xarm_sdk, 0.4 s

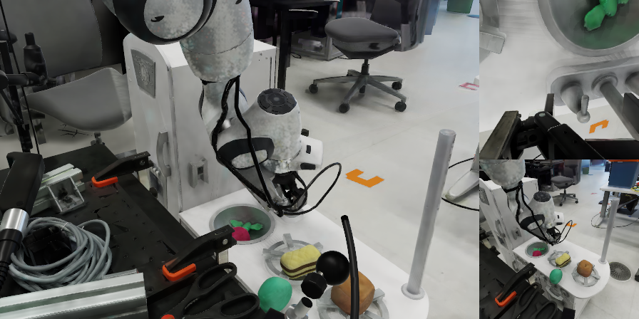R 694 166 69, 33 29 -90, -8 96 28, 71. Camera 125 -512 663, 48 73 -49, 84 -54 0
arm.set_servo_cartesian([693.7, 165.5, 68.7, 162.6, 19.8, 178.8])
arm.set_gripper_position(692)

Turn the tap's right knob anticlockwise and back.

arm.set_servo_cartesian([697.0, 166.0, 60.4, 163.5, 20.3, 180.0])
